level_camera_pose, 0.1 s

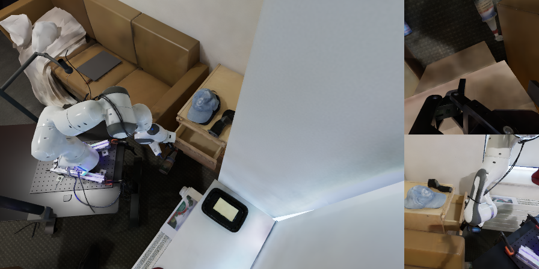R -216 1394 647, 15 97 21, -55 -10 83, 84. Camera 1258, 0 89 45, 100 0 0
R446848412515597521445490583084

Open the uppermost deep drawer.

R442845393514598514445496584083
